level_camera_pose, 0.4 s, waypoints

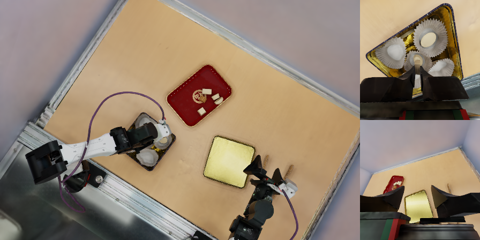R 293 1250 29, 46 20 86, 79 34 -50, 81. L -145 1444 129, 34 93 17, 44 0 -90, 14. Camera 1485, 0 99 14, 100 0 0
R573812257546520586579534450081 L464861282534593517544500410014

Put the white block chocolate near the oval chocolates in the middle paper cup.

L465861283534593516544500410000
